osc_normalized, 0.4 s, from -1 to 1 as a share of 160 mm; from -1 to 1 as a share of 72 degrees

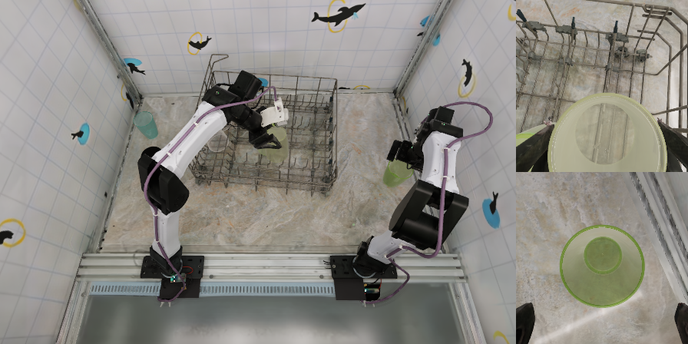R 294 -455 149, 24 -12 -96, -45 -89 0, 95. L 339 -36 247, 4 -66 -75, -100 -4 -1, 65. Camera -177 -10 954, 49 4 -87, 1 -100 -4

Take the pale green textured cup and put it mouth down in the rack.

[0.120, -0.050, -0.194, -0.002, -0.014, 0.001, -1.00, 0.023, -0.018, -0.130, -0.010, -0.018, 0.004, 0.50]
